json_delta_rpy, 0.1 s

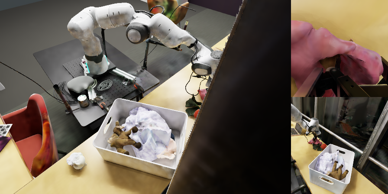R 680 507 28, 18 26 -95, 54 78 32, 63. Camera 964 -311 827, -53 41 -74, 61 79 0

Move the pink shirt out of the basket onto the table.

{"arm": {"position": {"x": 0.0, "y": 0.0, "z": 0.9}, "grip": 0.98}}
